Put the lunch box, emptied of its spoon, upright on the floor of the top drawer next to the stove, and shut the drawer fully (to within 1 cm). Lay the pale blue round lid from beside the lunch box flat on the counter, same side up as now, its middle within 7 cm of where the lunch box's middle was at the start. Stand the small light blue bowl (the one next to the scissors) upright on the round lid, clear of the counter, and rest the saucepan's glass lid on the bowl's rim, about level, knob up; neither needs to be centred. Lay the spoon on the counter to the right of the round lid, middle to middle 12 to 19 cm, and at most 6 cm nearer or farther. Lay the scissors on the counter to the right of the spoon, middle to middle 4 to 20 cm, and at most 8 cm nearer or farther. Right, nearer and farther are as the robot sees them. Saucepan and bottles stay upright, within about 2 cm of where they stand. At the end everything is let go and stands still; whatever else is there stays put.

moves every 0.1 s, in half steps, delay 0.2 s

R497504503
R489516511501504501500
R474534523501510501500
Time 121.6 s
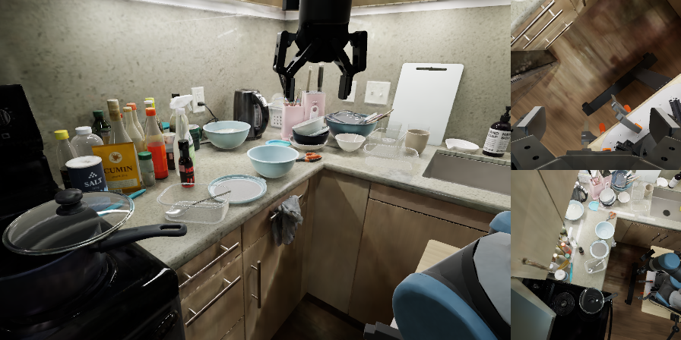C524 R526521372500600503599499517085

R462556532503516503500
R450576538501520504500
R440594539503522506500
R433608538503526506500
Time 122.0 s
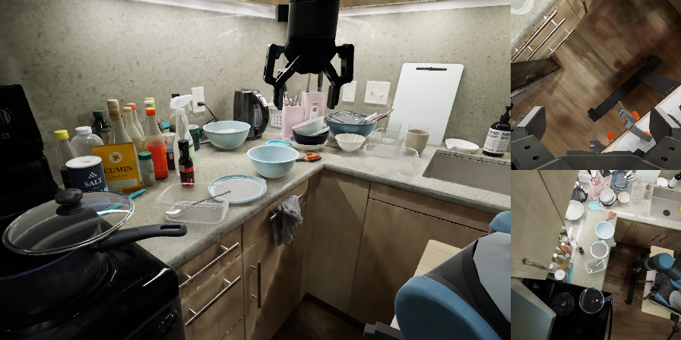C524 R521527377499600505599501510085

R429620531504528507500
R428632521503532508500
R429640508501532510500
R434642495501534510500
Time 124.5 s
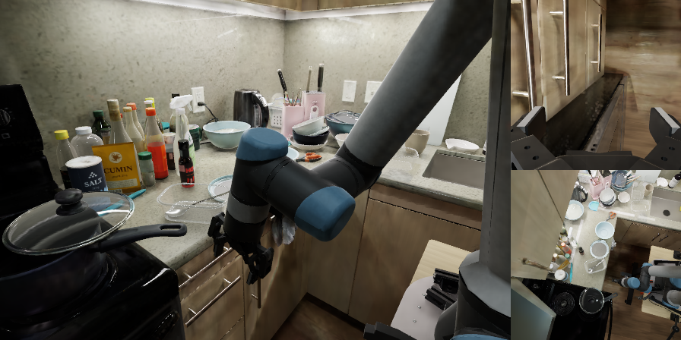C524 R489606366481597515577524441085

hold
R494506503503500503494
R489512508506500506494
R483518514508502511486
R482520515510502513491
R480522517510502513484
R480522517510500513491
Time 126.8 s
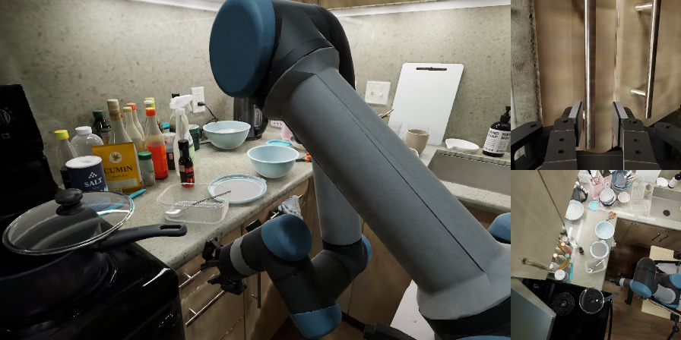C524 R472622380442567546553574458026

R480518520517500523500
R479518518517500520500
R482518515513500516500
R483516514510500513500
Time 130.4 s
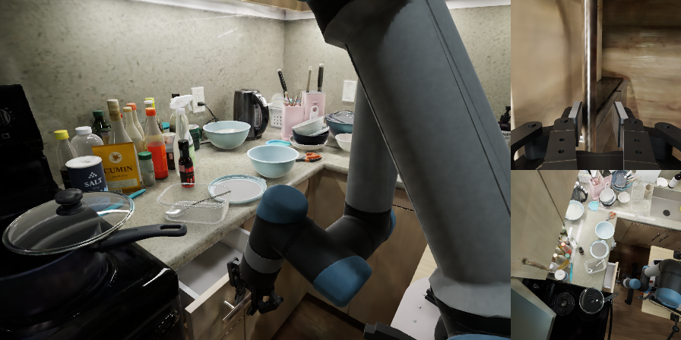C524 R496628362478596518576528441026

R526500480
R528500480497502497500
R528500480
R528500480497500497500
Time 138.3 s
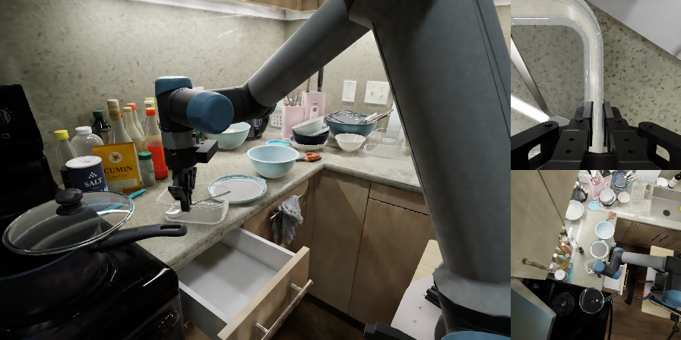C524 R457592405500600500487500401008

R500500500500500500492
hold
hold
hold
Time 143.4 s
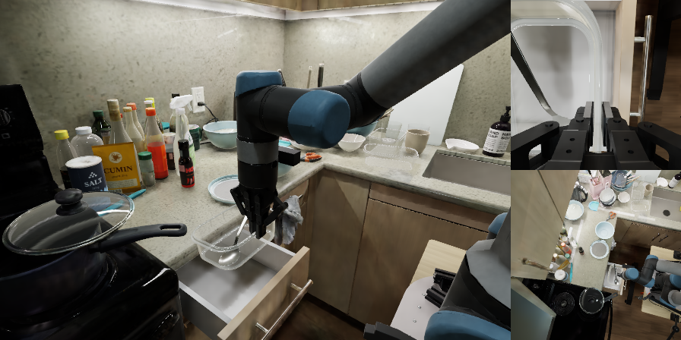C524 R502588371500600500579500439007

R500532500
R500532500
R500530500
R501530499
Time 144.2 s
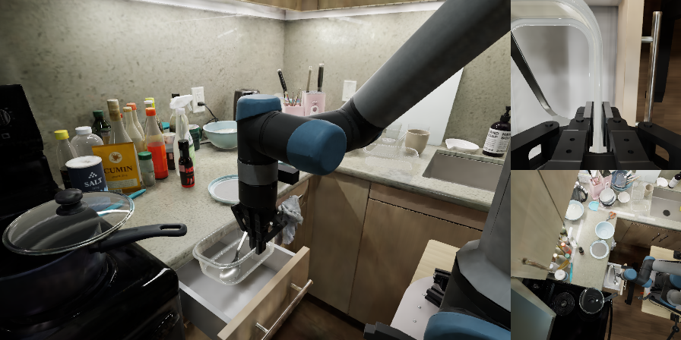C524 R502598371500600500579500439007

R501532499
R500532500
R500530500
R500532500
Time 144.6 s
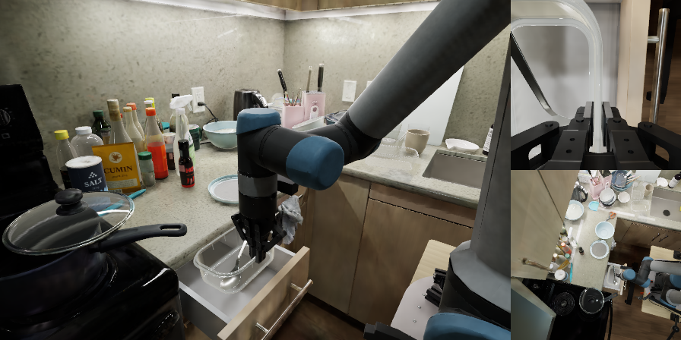C524 R502603371500600500579500439007

R500530500
R500532500
R499530501
R499528501
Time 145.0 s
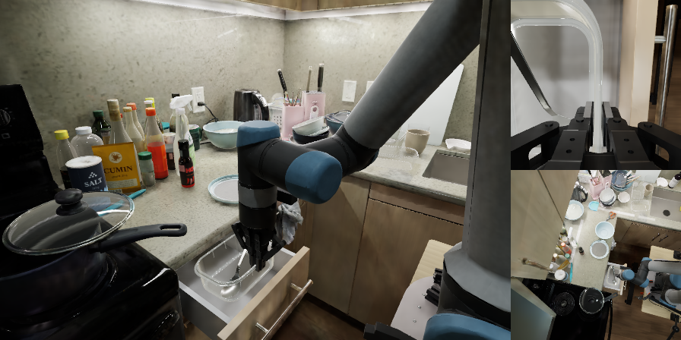C524 R502609372500600500579500439007

R496526504
R493526504
R491528506
R490528507
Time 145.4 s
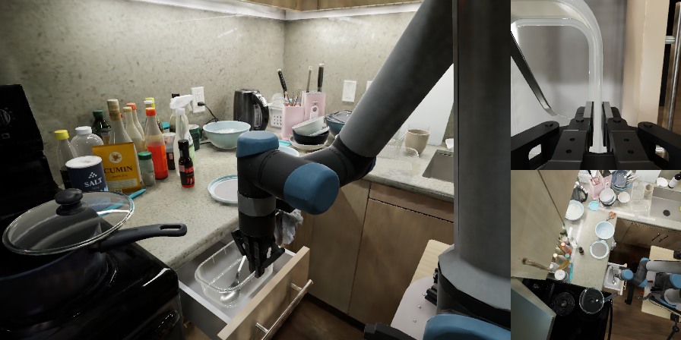C524 R501614372500600500579500439007

R491526506
R493524504
R494520503
R497520503
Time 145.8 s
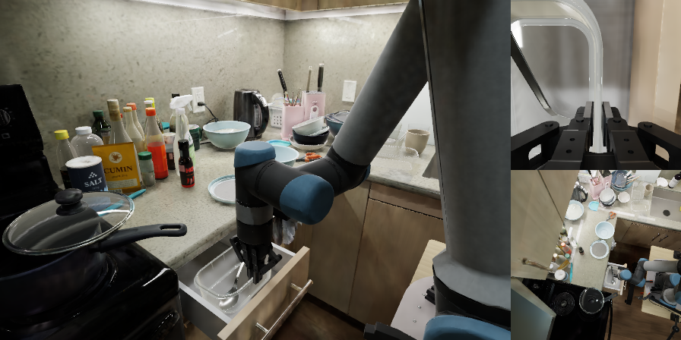C524 R500620373500600499579500438007

R497514503
R497512500
R497508500
R499506499
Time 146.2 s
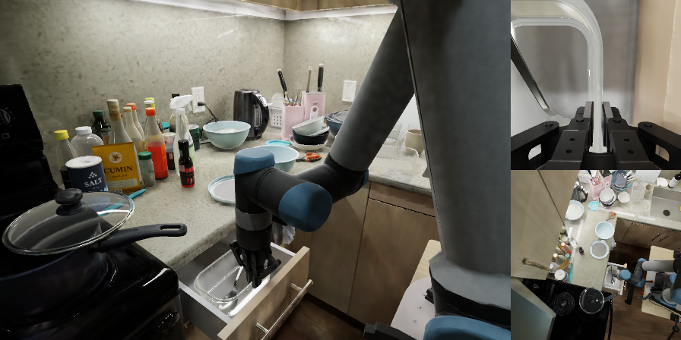C524 R500623373500600500579500439007

hold
hold
R500502500500500500514
R500502500500500500511
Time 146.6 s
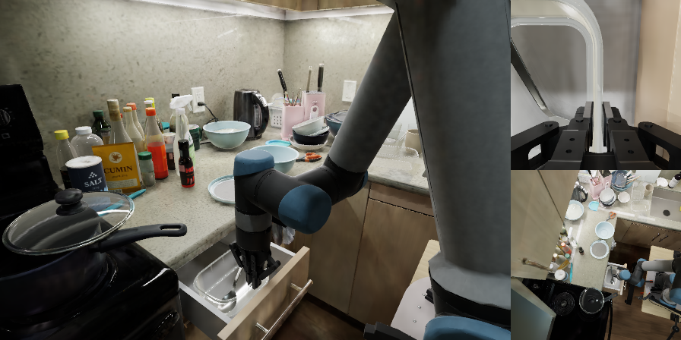C524 R500623373500600500579500438007

R500502500500500500511
hold
hold
hold
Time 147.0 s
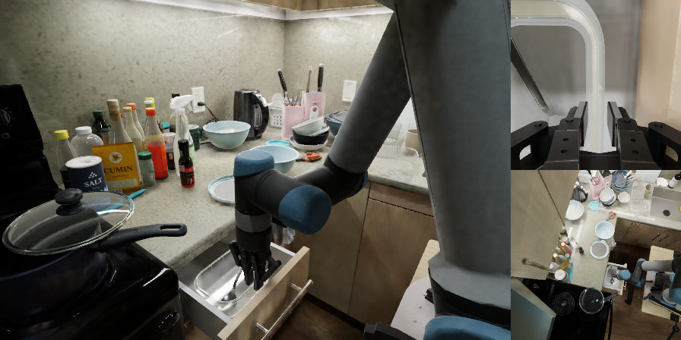C524 R500624373500600500579500438018

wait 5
R500490500
R500480500
R500462500
R499452501
R499444501
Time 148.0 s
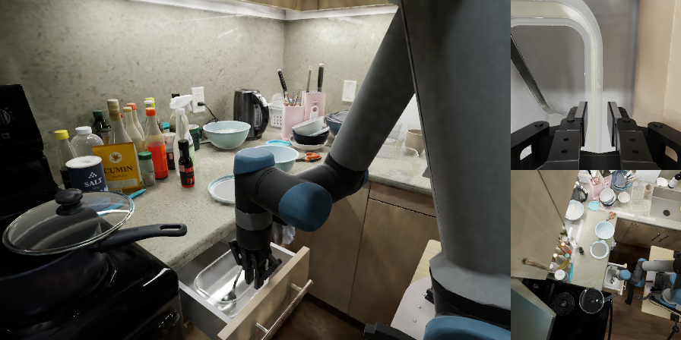C524 R500622373500600500579500438018

R497444503
R497440514501500501505
R498438527501502501505
R500432554501504501517
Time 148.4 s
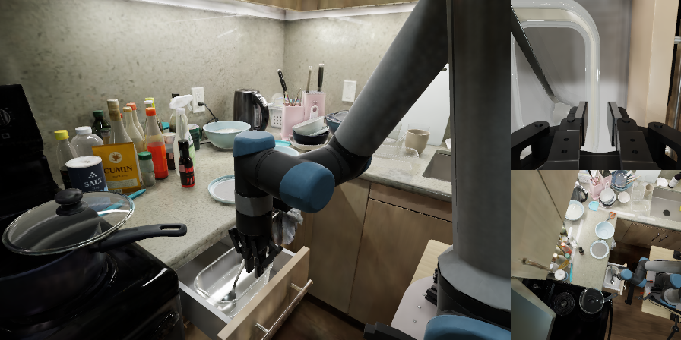C524 R500614373500600499579500438018

R501428572500504500512
R500436571500502500518
R501448555500502500507
R500472528501502501506
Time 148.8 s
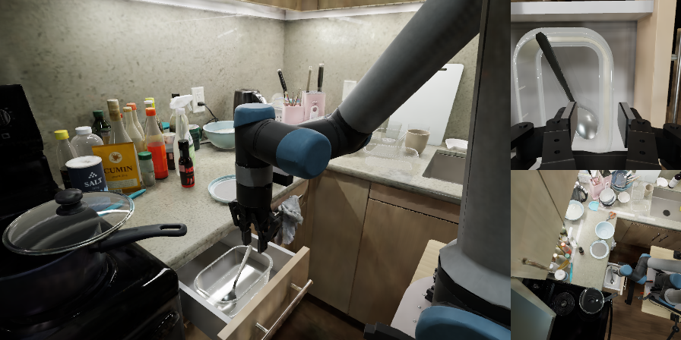C524 R500601382500600500578500437035

R500486514
R500496503
R500496503
hold
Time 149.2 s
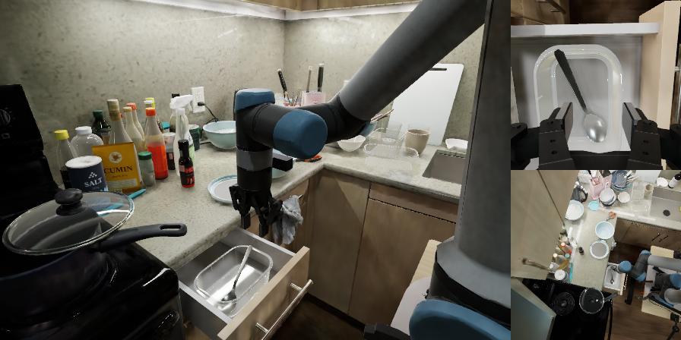C524 R500597387500600500577500436042

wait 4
R496496524
R487486583500502500500
R485476661
R493470718500506500500
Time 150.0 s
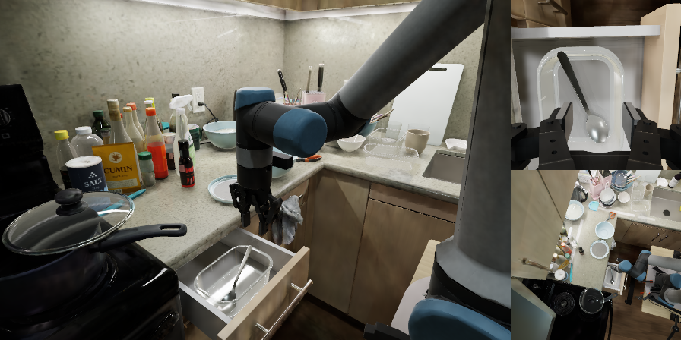C524 R499596390500600500577500436042

R509472733499506499500
R522478707499506499500
R522488642
R514498565
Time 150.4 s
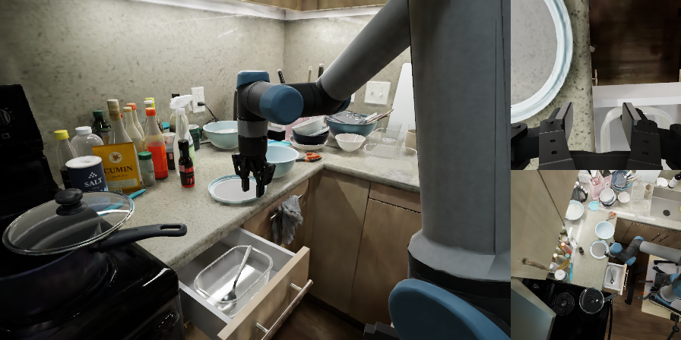C524 R499590427500600500575500434042

R504504516
R501506499
R501506499
R501504499
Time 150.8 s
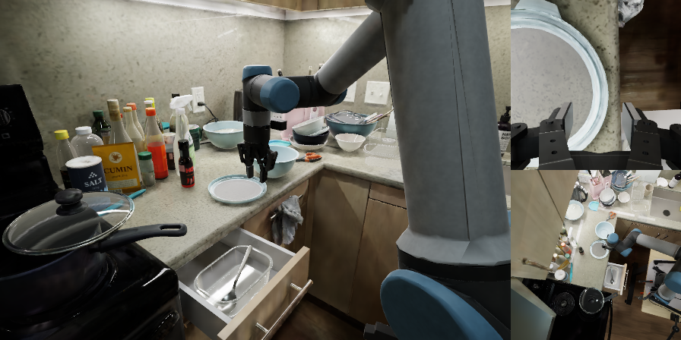C524 R501589440500600500575500433042

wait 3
R500510497
R501518496
R503526494
R501528493
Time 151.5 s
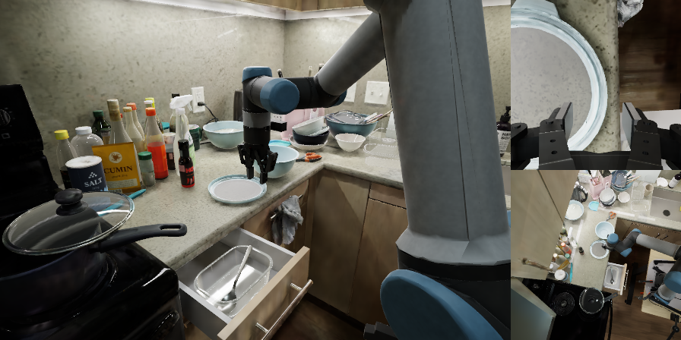C524 R501590440500600500575500433042

R501532496
R500532497
R499528499
R499526499
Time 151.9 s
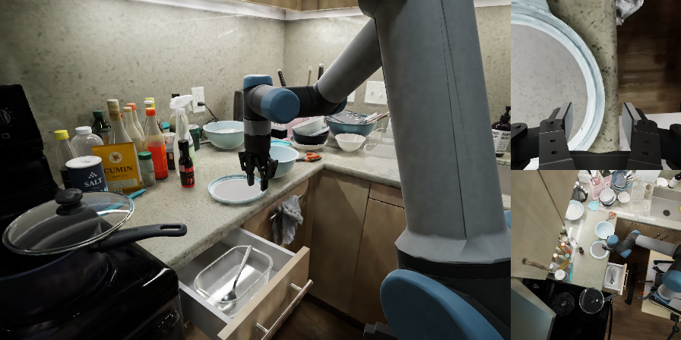C524 R502595439500600500575500433042

R497522500
R499522499
R499516499
R499512499
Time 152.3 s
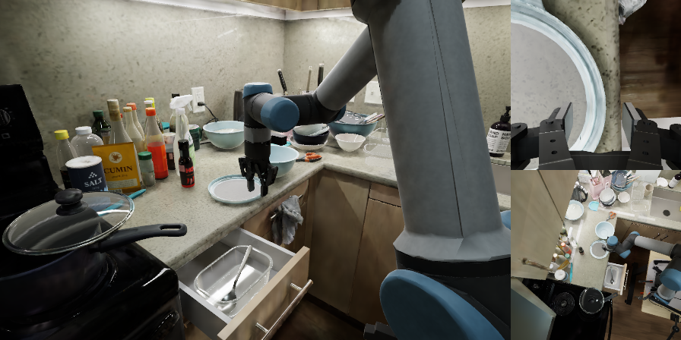C524 R502600439500600500574500433042

R499506501
R500506500
hold
hold
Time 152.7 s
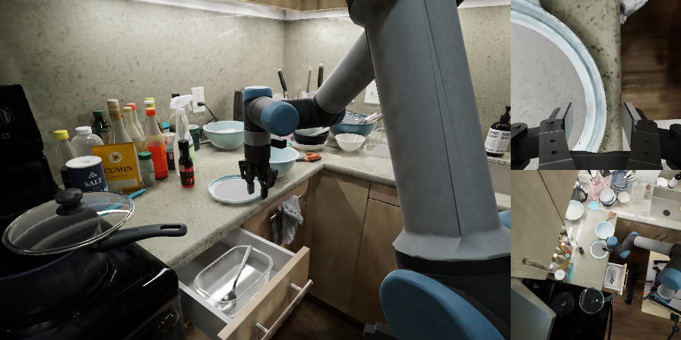C524 R502602439500600500575500433042

hold
hold
R499500501500500500460
R497500500500500500460
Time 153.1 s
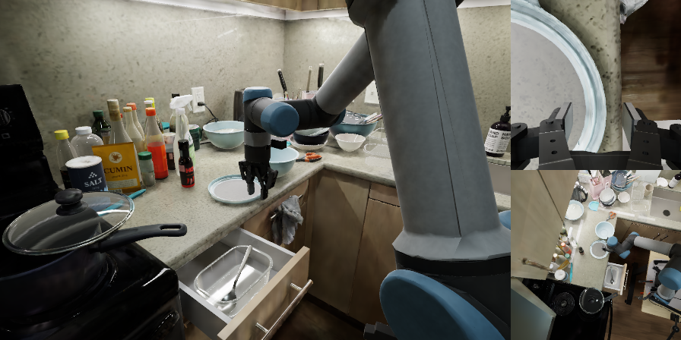C524 R502602439500600500575500433042

R499500499500500500460
R500498500500500500475
R500498500500500500488
R500498500500500500487
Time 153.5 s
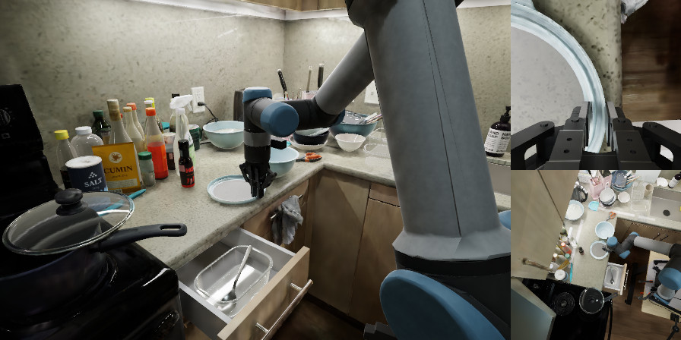C524 R502602439500600500575500433013

R500498500500500500487
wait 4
R497488497
R494478494
R477454474
R463438457
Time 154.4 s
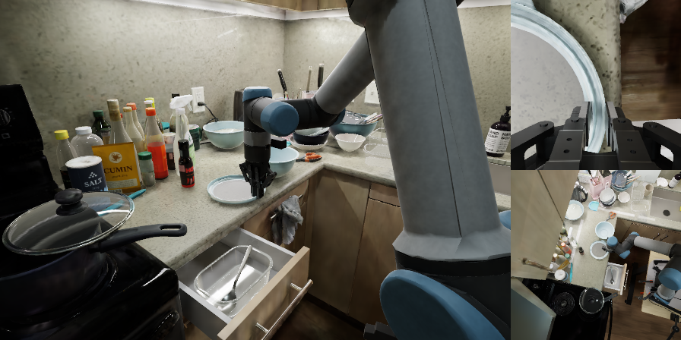C524 R502602439500600499575500433013

R459438453
R466452463
R479474482
R490486493
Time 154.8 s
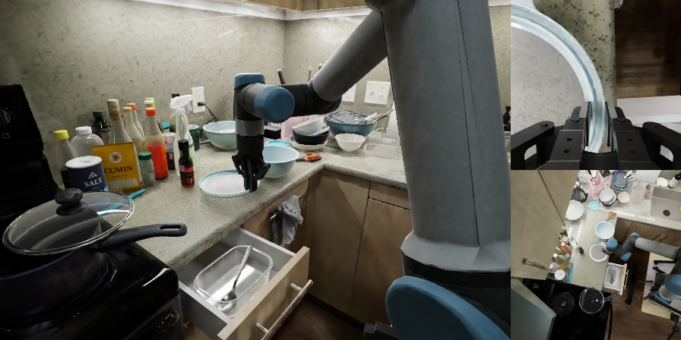C524 R496592432500600499575499433012

R497496503
hold
hold
hold
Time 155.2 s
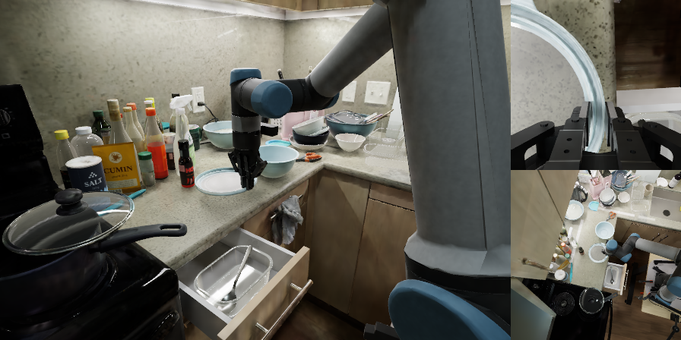C524 R494590430500600499575499433012

hold
R469514472
R407546403
R361574337
R378570340
R438540409
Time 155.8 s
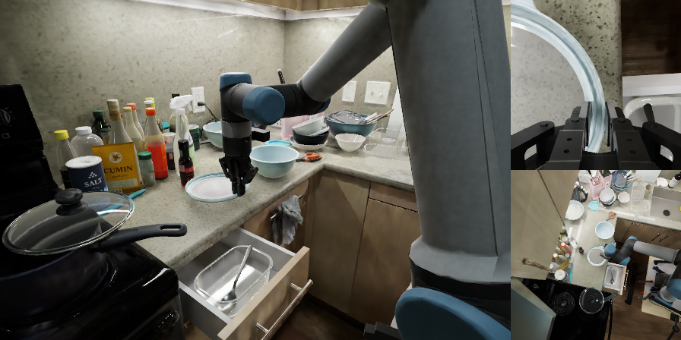C524 R485594421500600500575500433012

R485514473
R501506499
R501504499
R501504499
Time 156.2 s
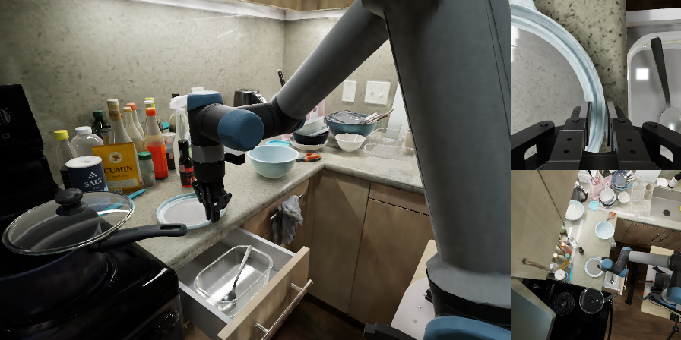C524 R473600405500600500575500433012

hold
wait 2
R501500499500500500520
R501500499500500500520
R500500500500500500520
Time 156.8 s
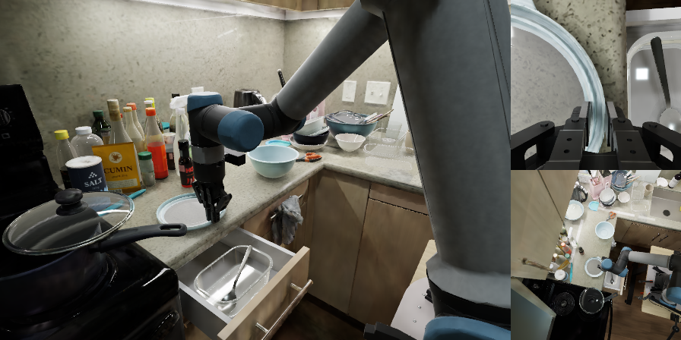C524 R473601405500600500575500433012

R499500501500500500511
hold
R500498500
hold
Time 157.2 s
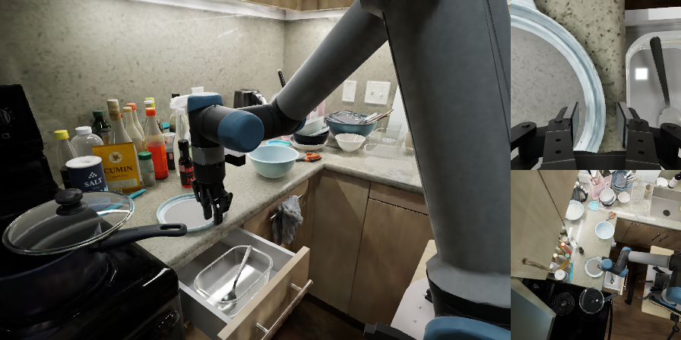C524 R473601405500600500575500433032

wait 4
R499490501
R499480501
R509460492504498501500
R518446482507494501500
R536434462510486501495
R545432449510480501495
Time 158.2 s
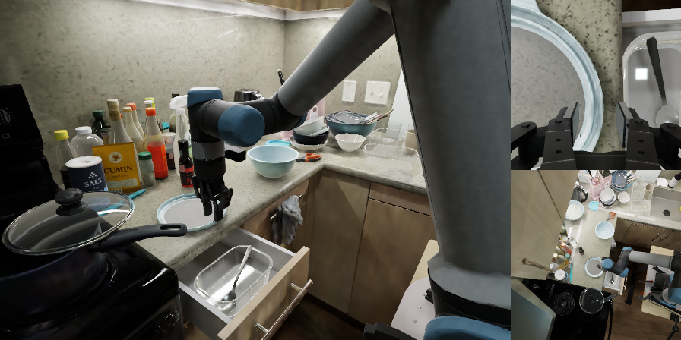C524 R474597404500600501575500434032

R543442449510480501494
R534454461508484503500
R517478480504492501500
R507492490
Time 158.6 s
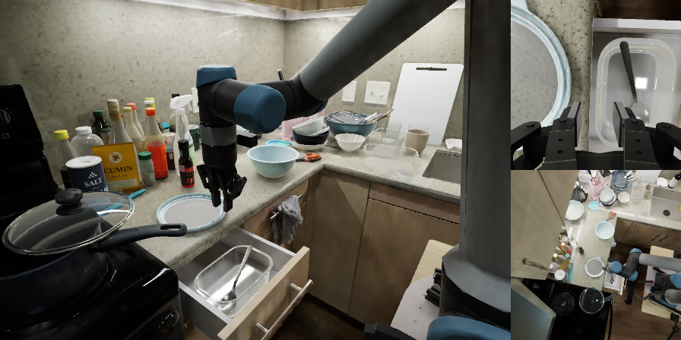C524 R481585396498600506582505442027

R500502500
R501500499
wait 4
R501510499503498500500
R503530494504494501500
R509558489507488501500
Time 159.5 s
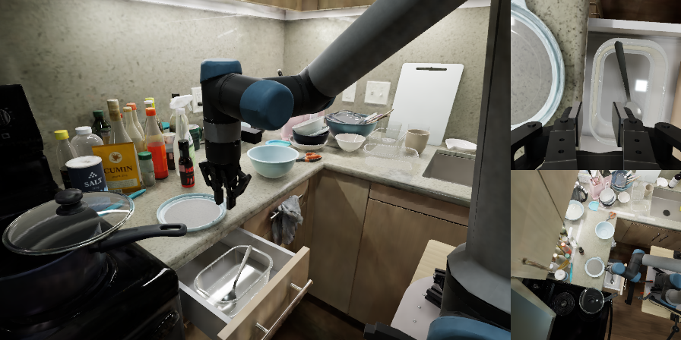C524 R483583394498600508583506444026

R516582482510482501500
R523594475513478501500
R527594468514476503500
R531586463513476501500
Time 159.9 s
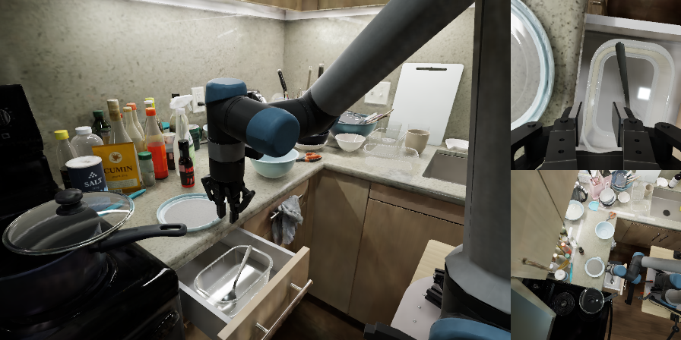C524 R485594392496599513587510452026

R533572462513478501500
R531554466508482500500
R521532476506490500500
R510514490
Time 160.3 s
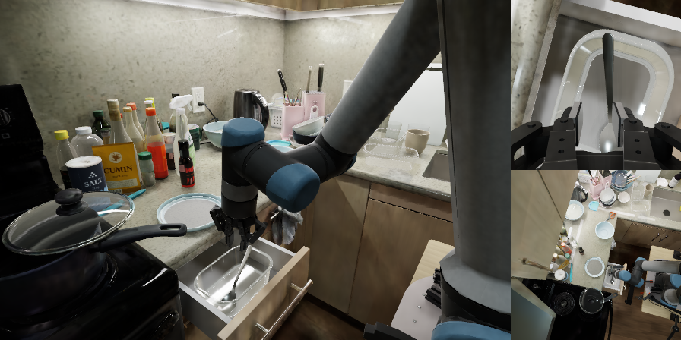C524 R490608386492598520593515466026

R503504497
hold
hold
hold
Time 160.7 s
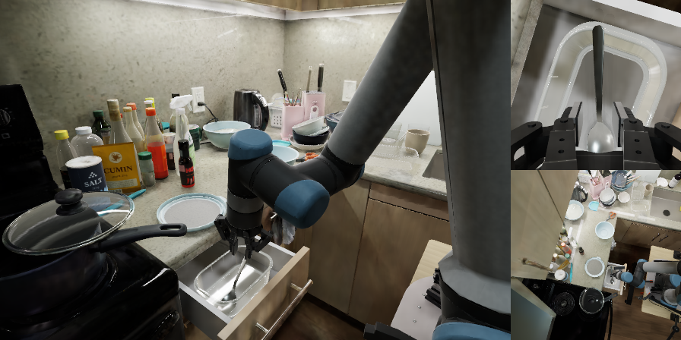C524 R492611384491597522594515469026

hold
R499510501
R497516503
R499526504
R497526506
R497530506
R496528507
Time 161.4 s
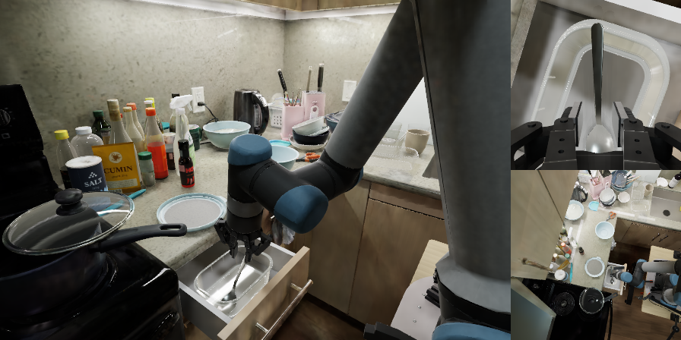C524 R492614384492597521594515469026

R497528508
R496528510
R497528508
R496528510
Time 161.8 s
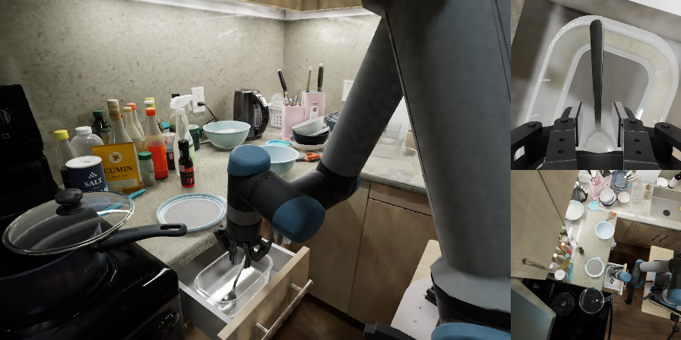C524 R492619385492597521594515469026

R497526508
R496524507
R497520506
R496518507
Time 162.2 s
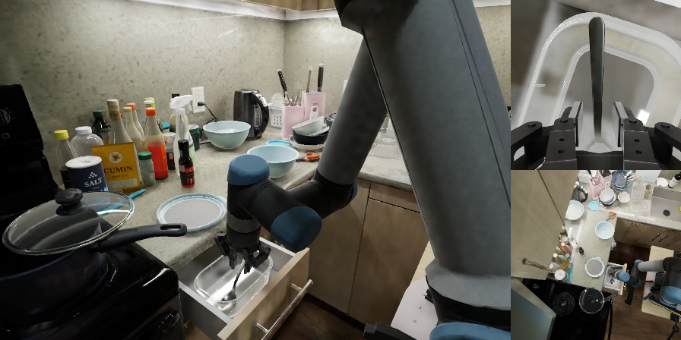C524 R491624386492597521594515469026

R496514507
R497512506
R499508504
R499506504
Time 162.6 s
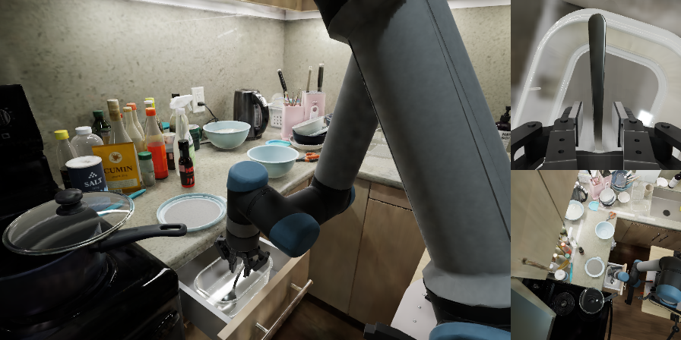C524 R491627387492597521594515469026

R497502503
hold
hold
hold
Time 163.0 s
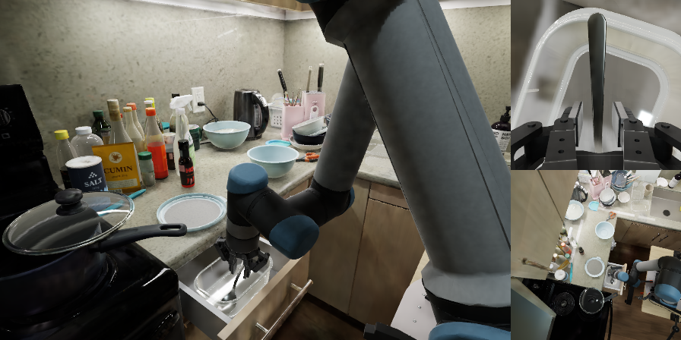C524 R491628387492597521594515469026

R499500501501500501474
R500500500500500500474
R500500500500500500475
R500500500500500500490
R500500500500500500490
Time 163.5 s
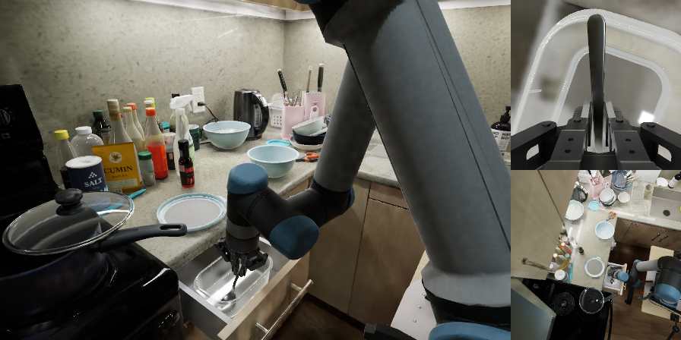C524 R490628387491597522594515469010

R501500499500500500490
hold
hold
hold
